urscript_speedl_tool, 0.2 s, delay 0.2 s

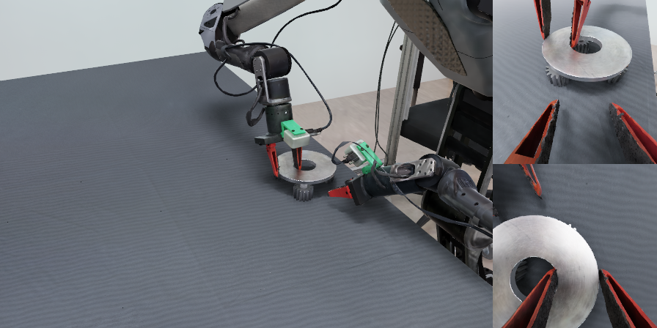R 86 635 1100, 15 93 -34, -90 -1 -43, 44. L 201 654 1047, -63 50 60, 69 0 72, 60. Camera 685, 0 49 87, 100 0 0

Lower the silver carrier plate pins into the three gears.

speedl(in_tool([-0.007, 0.000, 0.015, 0.00, 0.00, 0.00]), a=5) # right
rq_move(190) # right
speedl(in_tool([0.000, 0.000, 0.000, 0.00, 0.00, 0.00]), a=5) # left
rq_move(101) # left
